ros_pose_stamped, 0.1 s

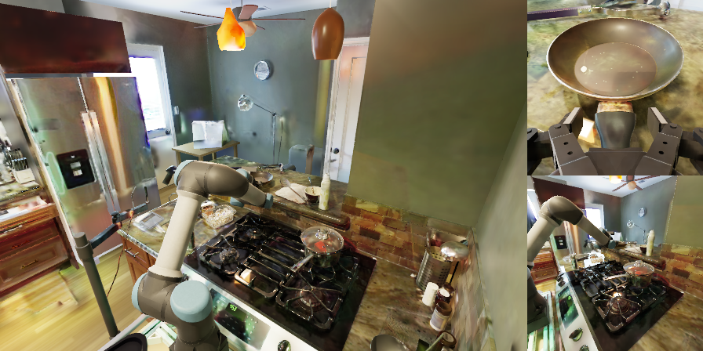R 787 361 416, 77 31 -56, 38 -93 0, 66. Camera -321 -493 1070, 75 53 -39, 57 -82 0
pose: {position: {x: 0.7873, y: 0.3611, z: 0.4163}, orientation: {x: -0.867, y: -0.168, z: -0.460, w: 0.091}}
gripper: {position: 0.0657}

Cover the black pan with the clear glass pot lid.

pose: {position: {x: 0.7873, y: 0.3611, z: 0.4161}, orientation: {x: -0.867, y: -0.168, z: -0.460, w: 0.091}}
gripper: {position: 0.0661}
